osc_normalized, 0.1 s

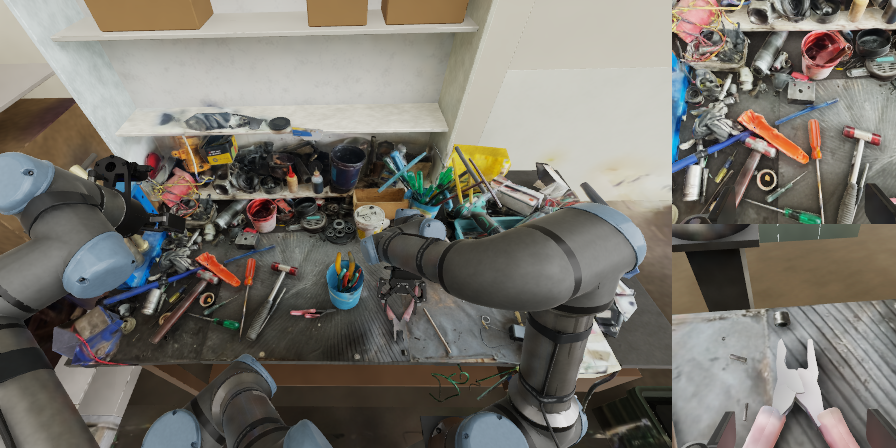R 350 -203 29, -71 7 -70, 9 100 0, 87. L 370 370 421, 47 1 -88, 2 -100 0, 87. Camera -42 -29 923, 65 2 -76, 1 -100 -2

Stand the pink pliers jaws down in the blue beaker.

[0.001, 0.000, -0.006, 0.000, 0.000, 0.000, -0.99, 0.000, 0.000, 0.000, 0.000, 0.000, 0.000, -1.00]
